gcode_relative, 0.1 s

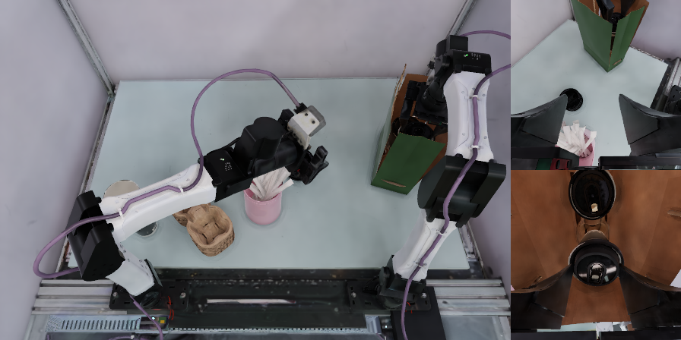R 377 -393 230, 28 -13 -95, -33 -95 3, 71. L 267 -104 297, 53 -79 -30, -83 -55 -1, 83. Camera -171 7 957, 50 3 -86, 1 -100 -3

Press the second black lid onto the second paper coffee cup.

T1 G91 G1 X-1.7 Y0.7 Z-10.9 A0.0 B0.4 C0.0 S67.6
T2 G91 G1 X7.6 Y11.3 Z3.4 A0.4 B0.3 C1.4 S84.2
